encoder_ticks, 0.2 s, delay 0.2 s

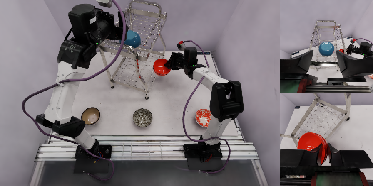R joints 10 108 77 2 -22 15, 508 -140 157, 74 51 -44, 36 -85 -39, 18. L joints -25 95 129 -41 -5 -1, 415 126 502, 93 -35 -11, -35 -94 0, 85. Camera -123 24 856, 51 2 -86, 0 -100 -3
2162,3272,2929,2076,1798,2220,18,1762,3130,3515,1587,1994,2041,85

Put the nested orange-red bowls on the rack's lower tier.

2261,3330,3013,2118,1894,2288,0,1739,3027,3439,1544,1968,2044,85
